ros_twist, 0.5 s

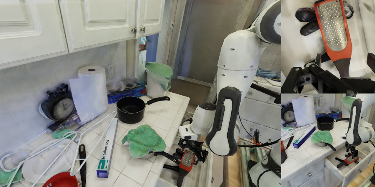R 304 -14 -64, -1 0 -100, -96 29 1, 84. Camera 347 535 598, 39 -76 -52, -87 -49 6

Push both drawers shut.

twist: {linear: {x: -0.064, y: -0.090, z: 0.038}, angular: {x: 0.05, y: 0.13, z: -0.56}}
gripper: {position: 0.065}
